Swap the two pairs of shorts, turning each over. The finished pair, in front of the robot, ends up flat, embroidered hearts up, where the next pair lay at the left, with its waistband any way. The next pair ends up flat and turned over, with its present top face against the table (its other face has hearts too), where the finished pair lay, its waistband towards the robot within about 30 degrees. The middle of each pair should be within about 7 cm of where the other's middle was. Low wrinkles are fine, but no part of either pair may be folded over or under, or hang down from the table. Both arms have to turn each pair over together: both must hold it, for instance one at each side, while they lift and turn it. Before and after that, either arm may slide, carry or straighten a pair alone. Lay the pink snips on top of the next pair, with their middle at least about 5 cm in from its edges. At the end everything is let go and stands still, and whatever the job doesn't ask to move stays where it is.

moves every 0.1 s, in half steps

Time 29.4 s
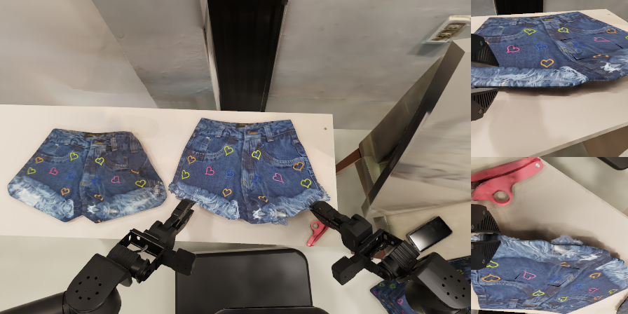C575 R558722271451570552471431566010e629647165 L467717271536569562478571433031e378632197

R504502502 L444452498510510499510
R504502502 L407462511518518501508e531280567
L381482513520520502500
L352502516520516502500
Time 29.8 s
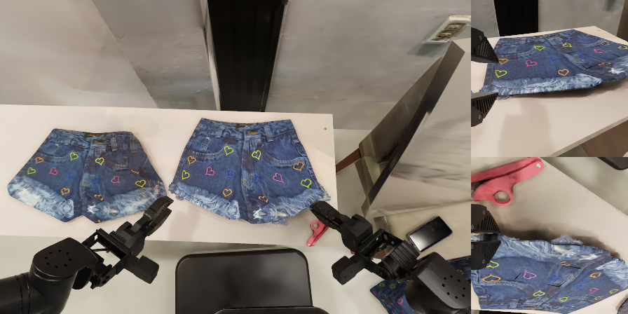C575 R559722271451570552471431566010e629647165 L451709272548559565474580447040e381596208

L350506516522518500500
L346510516518518503500
L347512512512516505500
L351512504497508510500
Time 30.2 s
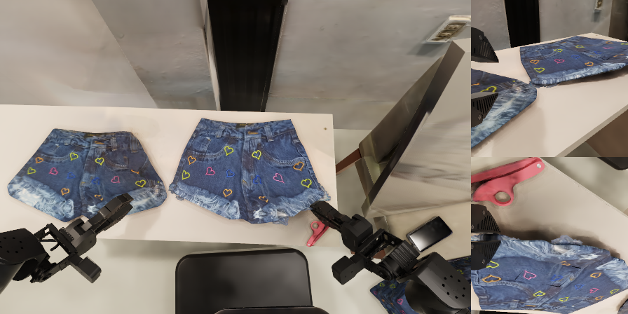C575 R559722271451571552471431566010e629647165 L423710273556552564468586459041e383593209

L352514496485498515500
L356510489468490522500
L359512483456484527500
L361510481451484530500
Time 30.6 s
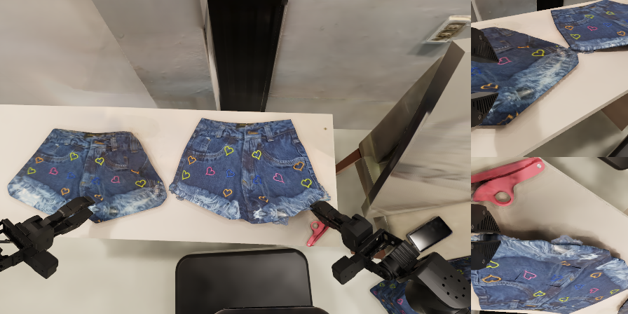C575 R559722271451571552471431567010e629647165 L394713270542574552462566436041e386589215

L364510475447482530500
L375514478454484528500e513510543
L385522481458488525500e503530538
L417526487471490516500
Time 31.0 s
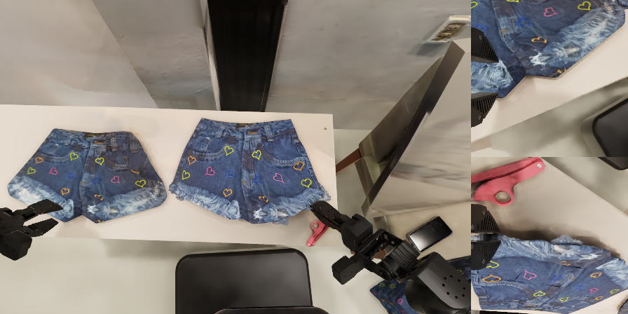C575 R559722271451571552471431566010e629647165 L370717264523594527462534414041e388591224

L440528495481494513500
L470526496489496507500
L488522501
L496512502
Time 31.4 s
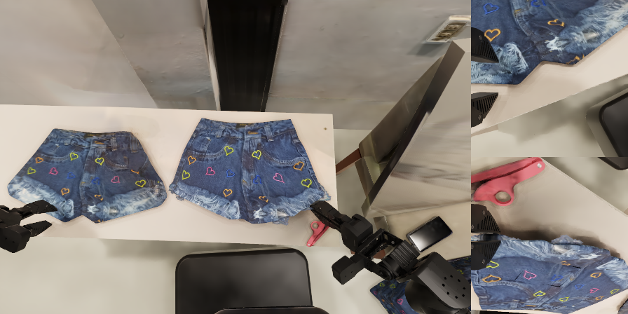C575 R559722271451571552471431566010e629647165 L365721263519596521463527411041e388596227

L496504502
L496500504
L496500504
L496500504
L496500502
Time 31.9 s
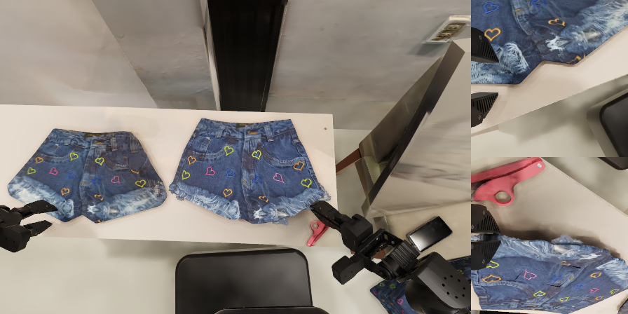C575 R559722271451571552471431566010e629647165 L365722264518596521463527411041e388597227

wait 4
L500502502
L498506502500504500500
L498508502
L500506504500504500500
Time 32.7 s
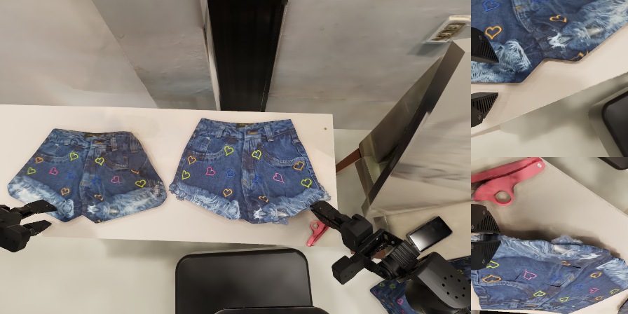C575 R559722271451571552471431566010e629647165 L364723264518596521460526412041e387598227

L502504502
L502504502
L502508500
L502506500
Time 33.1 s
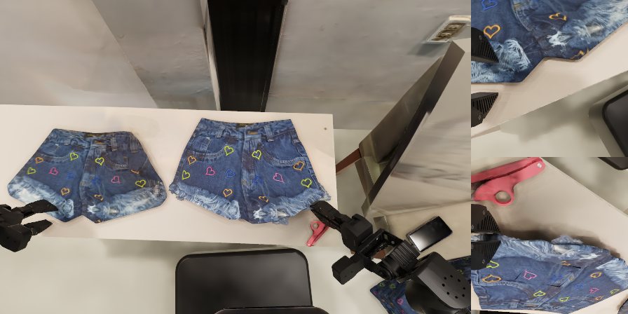C575 R559722271451571552471431566010e629647165 L364724264518596520460526412041e387599228

L502506500
L500508502
L502508500
L500506500
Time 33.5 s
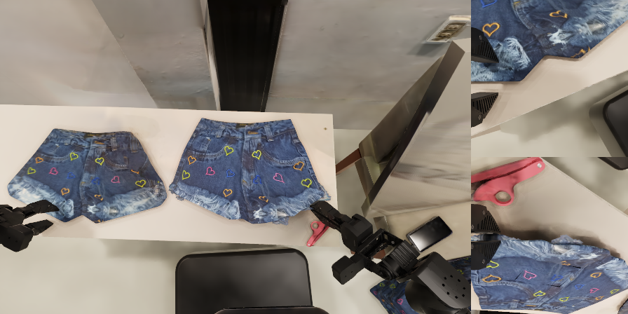C575 R559722271451571552471431566010e629647165 L364725264518596520460526412041e387600228

L502506500
L502508500
L500500500
L500500500
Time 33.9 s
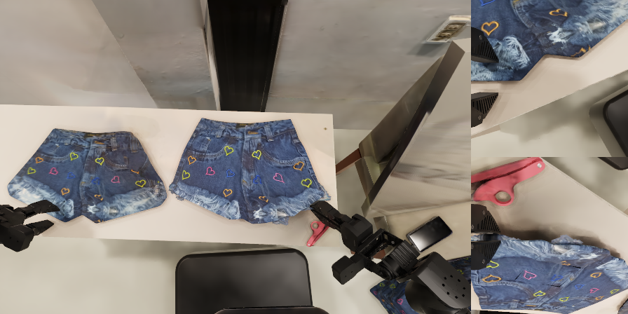C575 R559722271451571552471431566010e629647165 L364726264518596520460526412041e387600228

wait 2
L500496500
L500492500
L500492500500500500460
L502494502500500500460
L504498500500500500470
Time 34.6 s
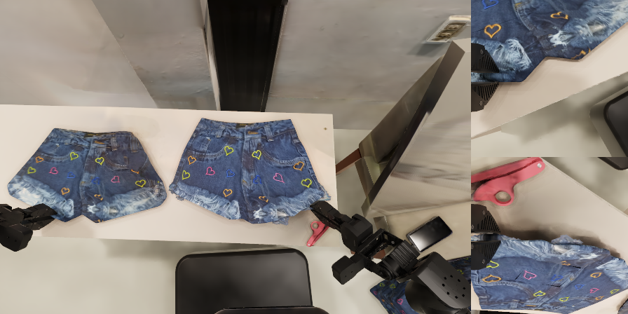C575 R559722271451571552471431566010e629647165 L364725265518596521460527412011e387600228

L502502496498500500489
L502500496498500500492
L502500496500500500492
L502500498500500500492
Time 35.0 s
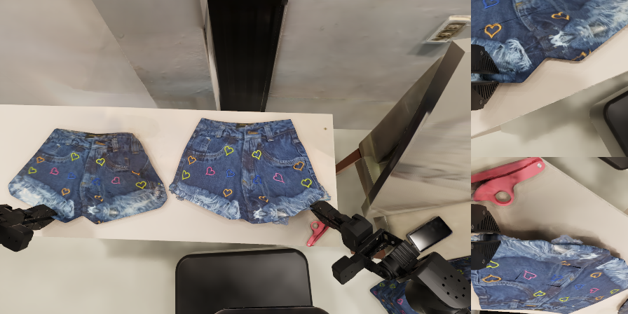C575 R559722271451571552471431566010e629647165 L364725264518596521460526412009e387599228

hold
hold
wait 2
L500488500502500496492
L502474502506500494492
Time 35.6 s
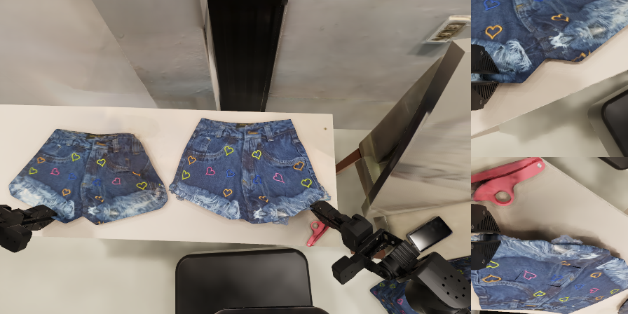C575 R559722271451571552471431566010e629647165 L364723264520596521460528413009e387598227

L500446506513500491492
L501424510519500487492
L501402518523498486492
L502388522525496484492
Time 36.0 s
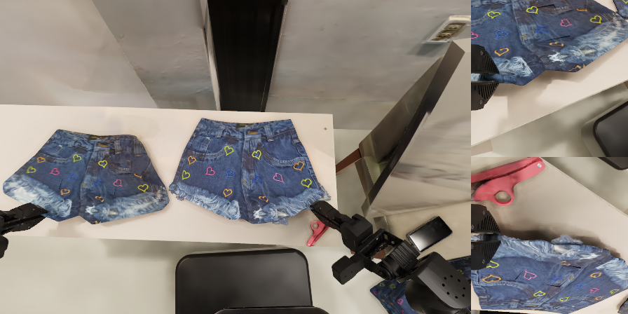C575 R559722271451571552471431566010e629647165 L366707266529590533464543417009e386593220

L504384530525498486492e492470445
L503384534525498488492e494474449
L509384543525498486492
L511386543523500488492
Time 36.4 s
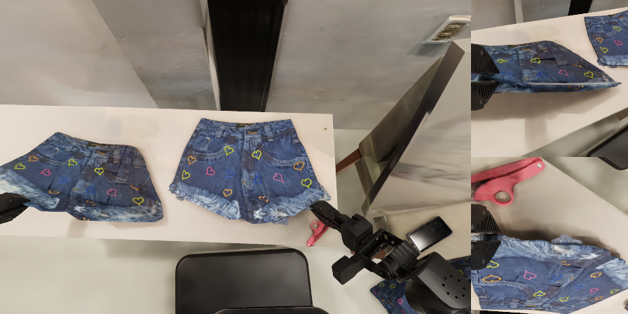C575 R559722271451571552471431566010e629647165 L369684271538580546470558425009e386588212

L512388547521500490492
L516388551521498490492
L518390558519498491492
L520392558517498493492
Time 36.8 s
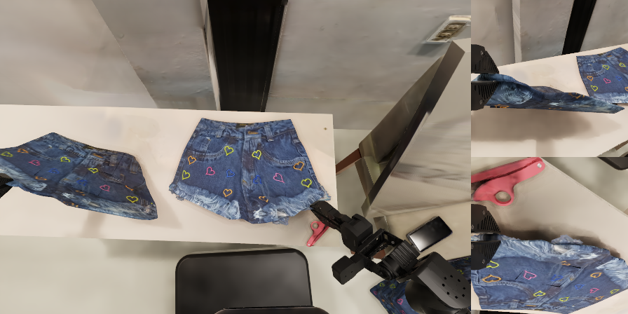C575 R559722271451571552471431566010e629647165 L373662281544570556476569432009e388584212

L521396560512500495492e515484515
L522400558510500495492e514490523
L521404560510500497492
L523410562508500499492
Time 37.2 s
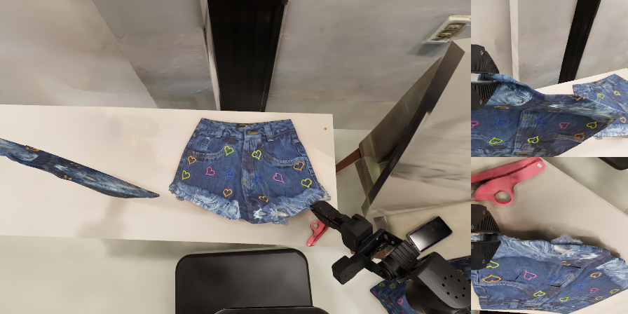C575 R559722271451571552471431566010e629647165 L378642294546565560478574437009e391581216

L522420556506500498492
L524428552
L519452538
L512472523
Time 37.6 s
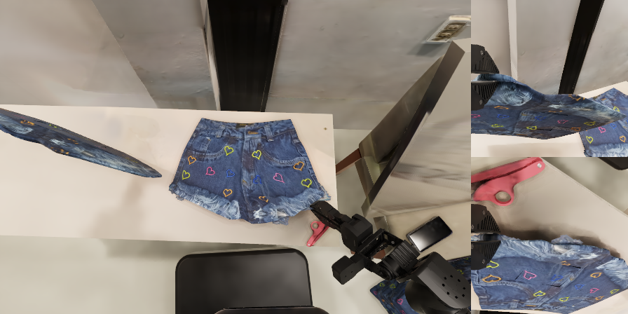C575 R559722271451571552471431566010e629647166 L382630303546564562478576438010e392580218

R486500501 L509486515e493498483
R474500504502498500491 L509492515e490500475
R443496506504494502491 L520482526506500496492
R421496508506492502491 L524484532506498498492
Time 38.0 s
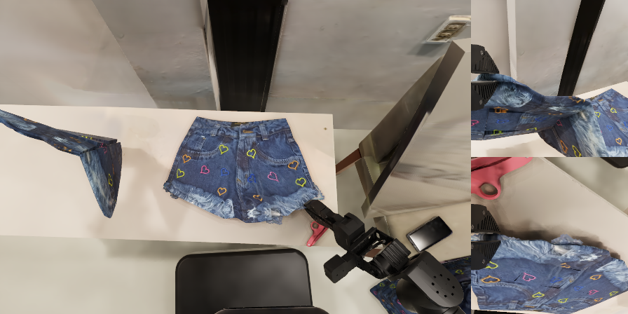C575 R552723272451570552470430565010e628651168 L384630306546564561478575437010e392580216

R395494510506490504491 L529488538
R383494511508490507491 L533492539e499496490
R376490514509488507491 L533494541e495500488
R377492512508490507491 L541480545506500494492
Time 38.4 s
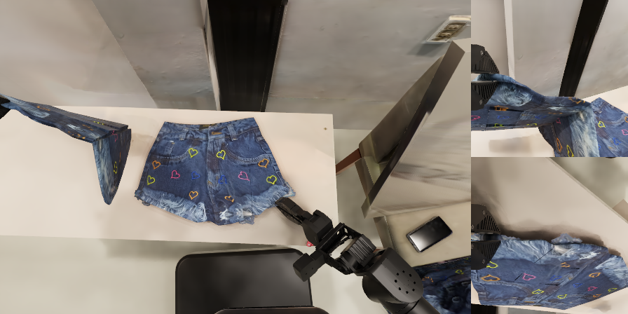C575 R530723274446567551466427559010e622664176 L390630313545564562479575437010e393578216

R378492514508490507491 L537484543
R378492514508490507491 L535492541
R378492516508490507491 L533492543502498498492
R378492514508490507491 L533490543e509494509
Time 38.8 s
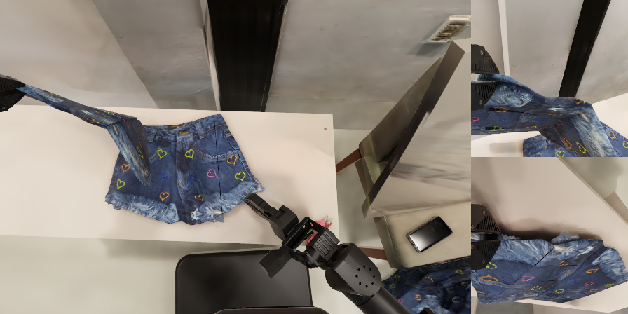C575 R507723277441562551465423553010e608679182 L396630321545564562480575437010e396576220

R379492512508490507491 L533492541e507496509
R379494512508490507491 L537490541504498498492
R379494512508488505491 L535492543
R379494512506488504491 L535490541
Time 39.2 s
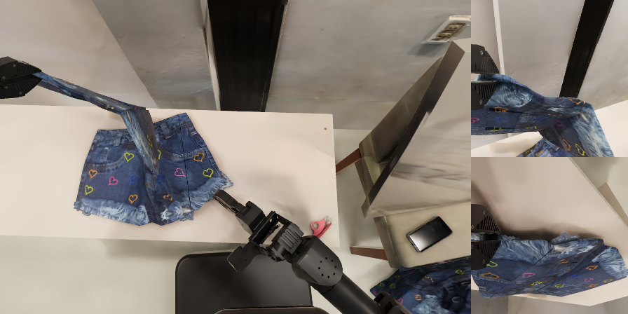C575 R483722280435558549464420547010e592688190 L403630328545564563480575437010e398575223

R379494512506490506491 L533492541
R381494513508490507491 L533490543
R381494511508488507491 L527490538502498500492
R381494511508488505491 L522492532e505500508
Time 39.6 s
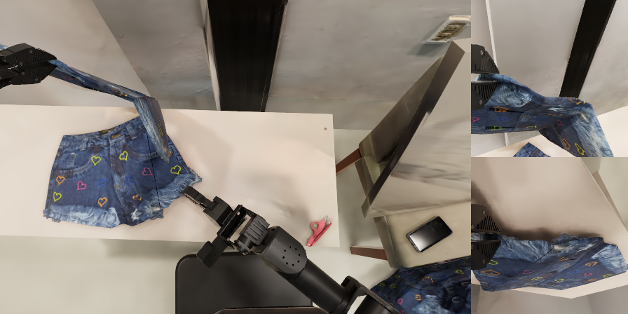C575 R460722282430553547464416541010e577692199 L409630335544564563480575437010e401575228

R393494510506490504491e443502566 L516490521e500502502
R405494509506492504491e454496569 L513490515
R435496509506494502491 L505492508
R454494502504494502491 L502492506
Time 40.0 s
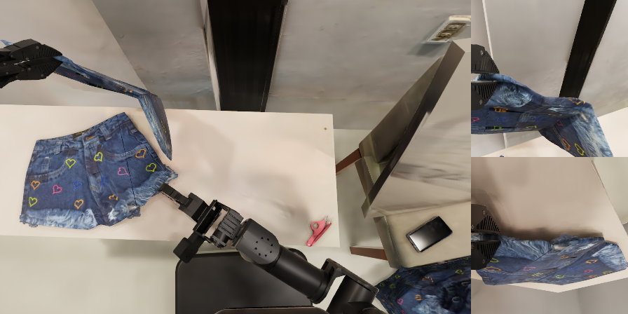C575 R444722284426550545464414536010e568692209 L411630337544564563480575437010e401576228

R476498500 L500488506
R488496499e501498516 L500488506
R494496498e505498514 L502488506
R498496500 L500492504
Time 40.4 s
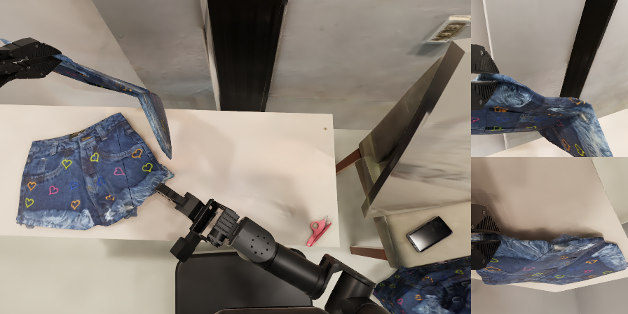C575 R442722284426550545464414536010e567692212 L411629337544564563481575437010e401576228

R498496500 L500494502
R498496500 L500496502
R498496500 L500496502
hold
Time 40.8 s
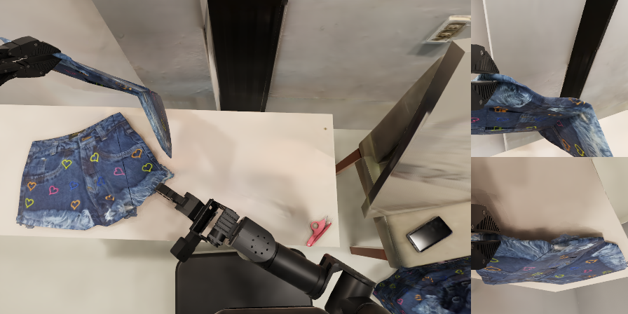C575 R442722284426550545464414535010e567692212 L411629338544563564481576438010e402576228

hold
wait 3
R500500498500500500507 L512500499
R502500498 L524500500
R504498496500502500514 L550502500
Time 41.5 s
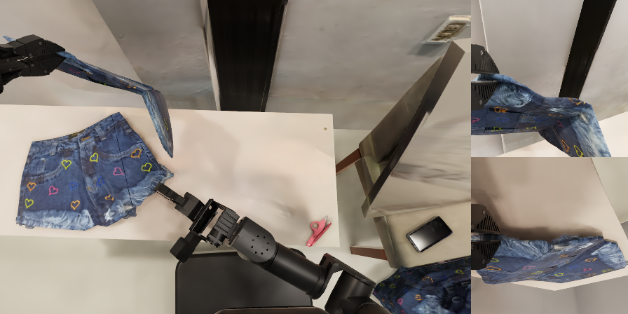C575 R442721284426549545464413535011e568692212 L414628338544563564481576438010e403573228

R508496495500502500509e519496520 L568506501
R515482491496500498521e528494524 L590506499
R520466496498500496515 L600508498e537460483
R544452503491508493517 L607506496e535464483
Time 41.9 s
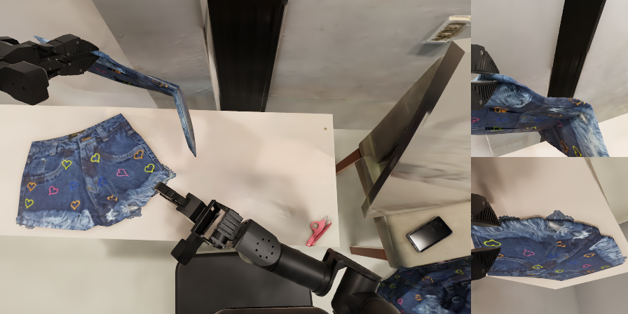C575 R445716283427552544463415538031e572691215 L432629339543563564481576438010e411565226

R570456506483514489510 L612502499
R601466514471522486507e534496507 L612502501
R623484518462526479500e533494515 L610506499
R636486525460530475500 L608506499e533480495
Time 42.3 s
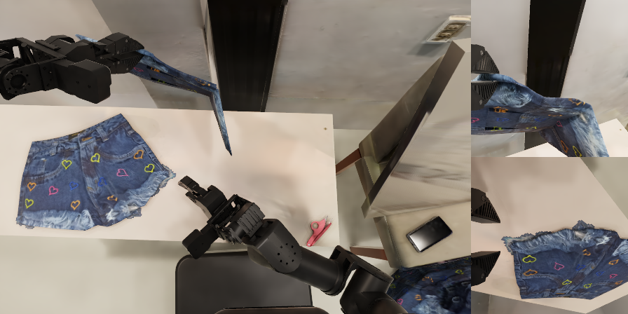C575 R467712284443572539459434563039e577690216 L454629340543563564481576438010e422559226

R640486529458534475500 L608506499e524488496
R642490527458532475500 L612502499
R642488529460532477500e533472567 L612502499
R645492523468526477500e559464571 L608508499e525496510
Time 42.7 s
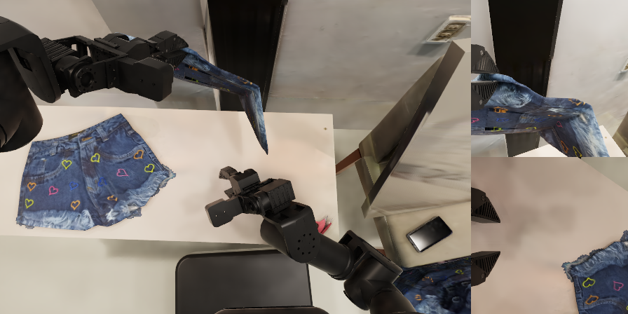C575 R497712287466591522466466588039e582686225 L476629341543563564482576438010e429557227

R645492515474518476500 L606512498e513504515
R646498500478512476500 L613506497
R655498498484506473500e630394556 L614506499
R648504484484504477500e611414513 L608508501e528510530
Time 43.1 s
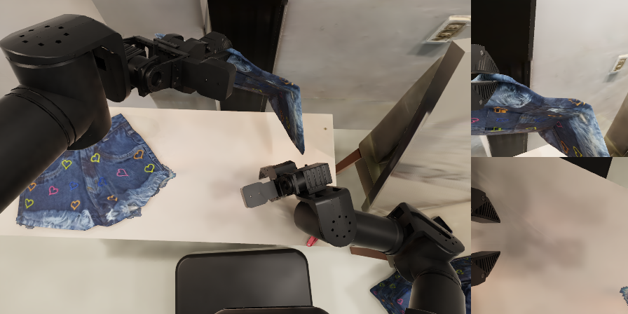C575 R526712285482598507469488594039e605669238 L498630341543563564481576438010e436557230

R650502484486504477500 L606508502e515518535
R648504478484502477500 L612504501
R648506478484502479500 L614504501
R648508476484504479500 L608504503e539522539
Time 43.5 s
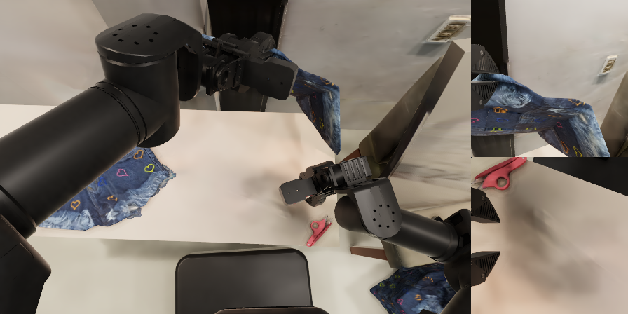C575 R555713280498600495468504595039e623655233 L520631342543563564481576438010e444559237

R649508474484504479500e572418456 L604502504e531530545
R632508476483502481500e559420463 L596502500
R622504486487502481500 L584504501
R583502491491504487500 L552504504e516526529
